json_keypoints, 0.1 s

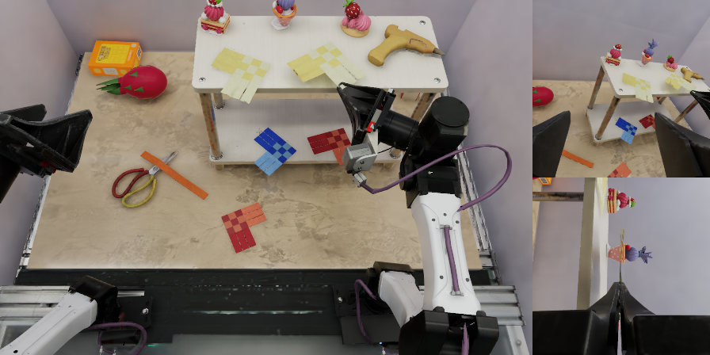R 305 -205 384, 52 85 -1, 0 1 100, 1. L 176 222 521, 93 -36 9, -37 -86 34, 86. Camera -159 -32 956, 46 -4 -89, -6 -100 1
{"right": {"points": [242.7, -307.6, 384.2, 305.2, -205.2, 372.9, 305.2, -205.1, 394.1]}, "left": {"points": [64.8, 266.1, 510.2, 156.2, 176.6, 539.4, 195.8, 268.2, 503.6]}}

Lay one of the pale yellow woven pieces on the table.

{"right": {"points": [207.3, -281.3, 404.9, 287.6, -192.9, 390.2, 289.3, -193.3, 410.1]}, "left": {"points": [64.8, 266.1, 510.1, 156.1, 176.6, 539.4, 195.8, 268.2, 503.6]}}
